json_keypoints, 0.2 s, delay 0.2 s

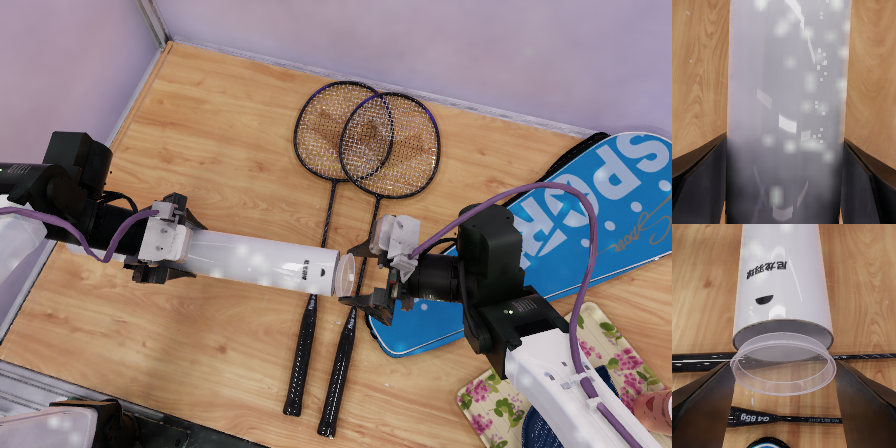R 302 27 163, -8 96 -27, 100 8 -2, 65. L 279 259 143, 19 -75 -63, -98 -11 -16, 64. Camera 145 6 745, 36 10 -93, 28 -96 0
{"right": {"points": [311.2, -88.3, 195.3, 259.2, 23.5, 163.4, 344.0, 30.1, 162.0]}, "left": {"points": [256.7, 348.9, 218.8, 237.9, 254.2, 136.1, 320.2, 263.6, 149.1]}}

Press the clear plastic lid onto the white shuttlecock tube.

{"right": {"points": [308.5, -77.4, 198.8, 277.0, 36.8, 169.9, 320.5, 40.2, 169.0]}, "left": {"points": [256.6, 347.7, 219.1, 241.9, 253.1, 137.8, 314.7, 260.9, 149.4]}}
